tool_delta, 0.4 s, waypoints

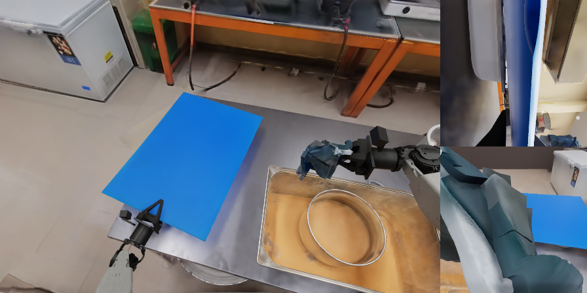R 313 522 334, -95 21 24, 25 1 97, 15. L -216 752 278, 42 -4 91, -1 -100 -3, 7. Base. Head 0 55. Camera 832, -1 82 57, 100 1 0

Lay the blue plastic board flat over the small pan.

R500500500500500500485 L600598443505530503493 B500500500 E500500
